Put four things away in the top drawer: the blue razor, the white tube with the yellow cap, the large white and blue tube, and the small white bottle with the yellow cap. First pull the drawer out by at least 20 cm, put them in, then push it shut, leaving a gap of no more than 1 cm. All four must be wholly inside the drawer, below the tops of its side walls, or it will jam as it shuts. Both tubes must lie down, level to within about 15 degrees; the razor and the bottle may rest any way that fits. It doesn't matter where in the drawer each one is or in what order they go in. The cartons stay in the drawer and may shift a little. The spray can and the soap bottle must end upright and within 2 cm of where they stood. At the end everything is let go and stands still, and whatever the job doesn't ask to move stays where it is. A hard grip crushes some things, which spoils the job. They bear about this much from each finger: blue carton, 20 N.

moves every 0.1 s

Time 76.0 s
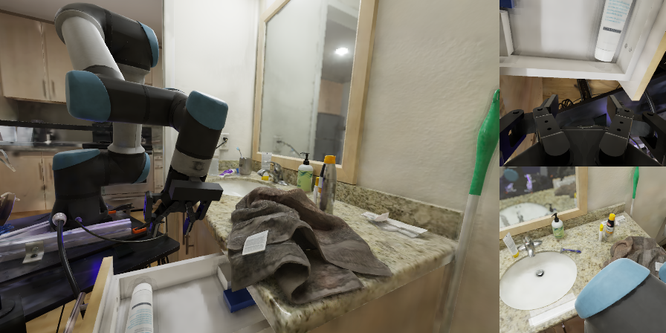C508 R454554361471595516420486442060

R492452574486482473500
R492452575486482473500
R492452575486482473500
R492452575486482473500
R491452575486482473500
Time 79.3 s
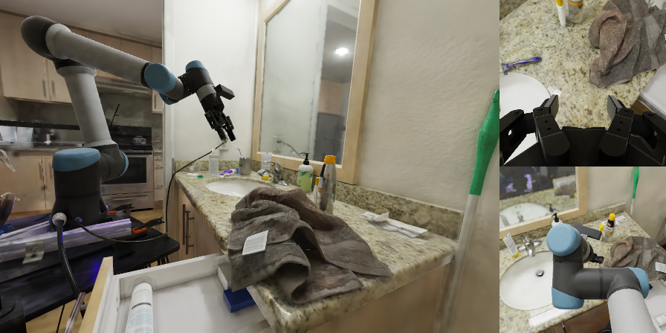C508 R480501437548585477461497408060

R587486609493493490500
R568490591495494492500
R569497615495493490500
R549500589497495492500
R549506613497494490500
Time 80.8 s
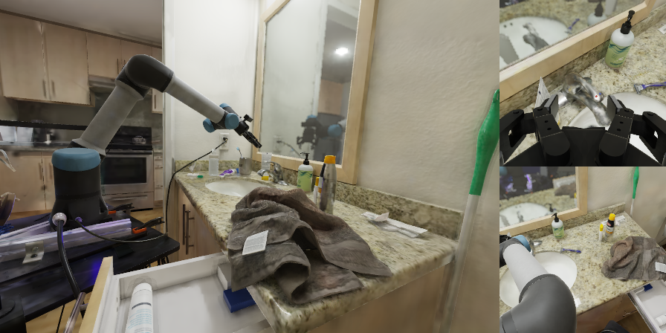C508 R509511533573566481477497403060

R484523576502497494500
R488516553501498496500
R492510532501498497500
R496505518
R498503510
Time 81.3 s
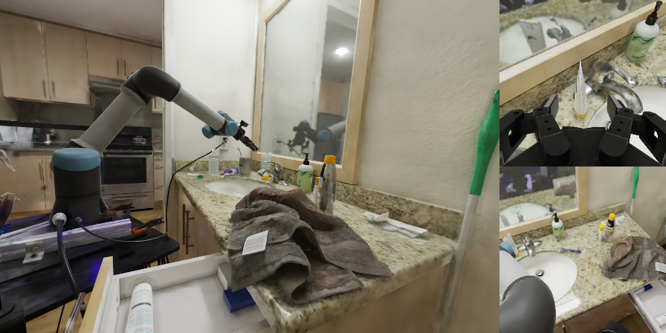C508 R506516547576563483479499402060

R499501506
R499501505
R500500504
R500500503
hold
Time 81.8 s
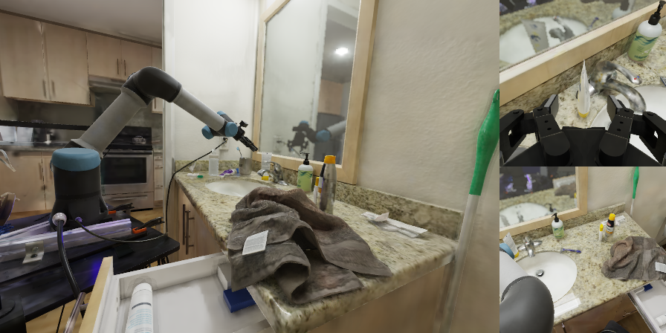C508 R506516549576562484480500402060

hold
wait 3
R504504497
R508509496
R512513496
R514516495
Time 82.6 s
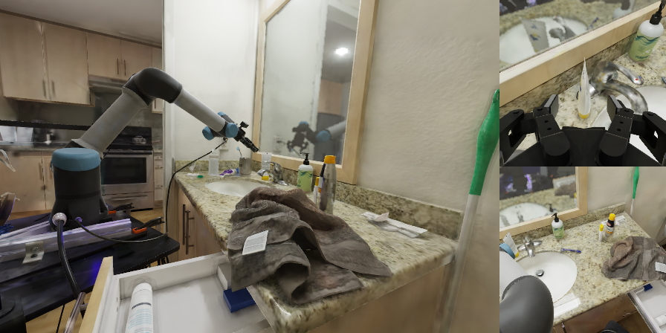C508 R507517549577562484480500402060

R516518495
R515517495
R516517495
R516517495
R517518495
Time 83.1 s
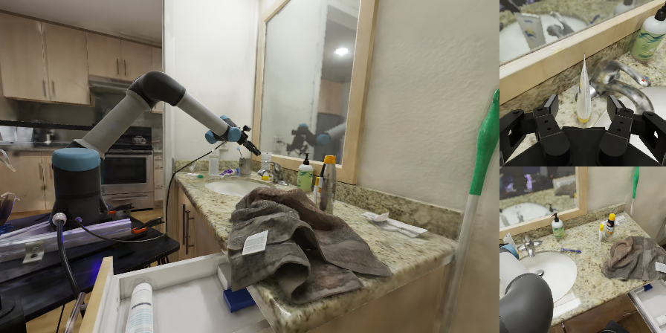C508 R511522548576562484480500402060

R518518495
R518519494
R516517495
R516517495
R516517495
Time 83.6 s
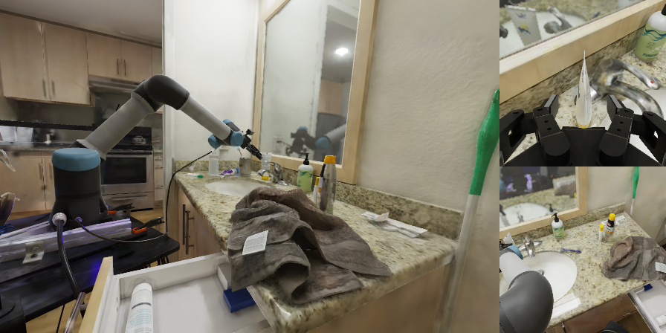C508 R516527546576562484480500402060

R517518495
R518518494
R518518494
R517517494
R514514495
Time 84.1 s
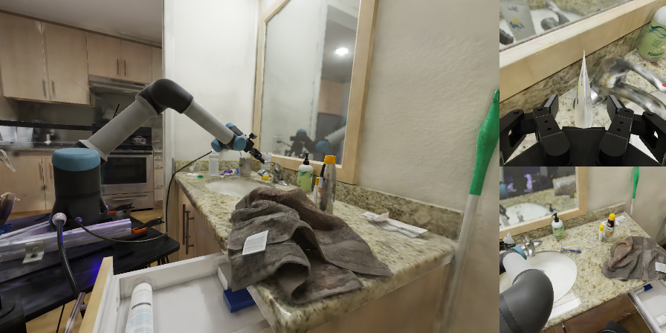C508 R521533545576562484480500402060

R511511496
R508508497500500500460
R505505498500500500460
R504503498500500500460
R502502499
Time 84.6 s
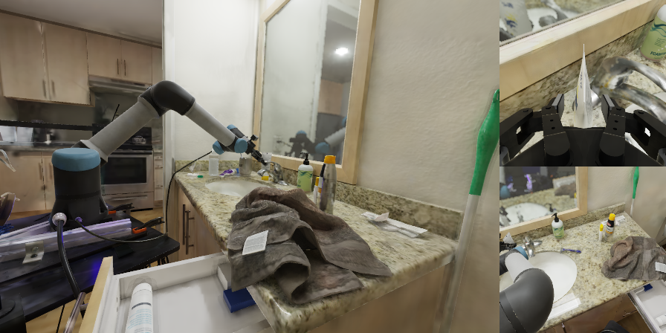C508 R523535545577562484480500402039

R502501499500501500460
R502501499500501500469
R501501499500500500480
R501501499500500501480
R500500499500500501486
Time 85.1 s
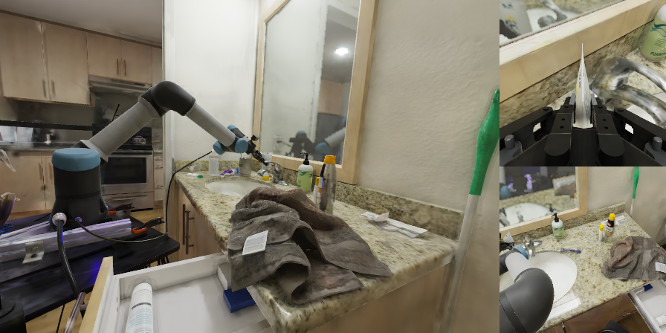C508 R523535545577562484479500402015

R500500500500500501486
R499500500500500500486
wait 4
R499483500
R499465500
R494455483503504507490
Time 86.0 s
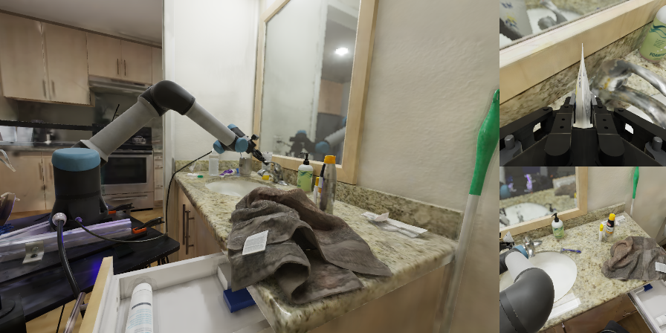C508 R523533544576563483479500402015

R489448466507509513490
R485447451510513518490
R482448440513515522490
R479449434514517524490
R478450431514517525490
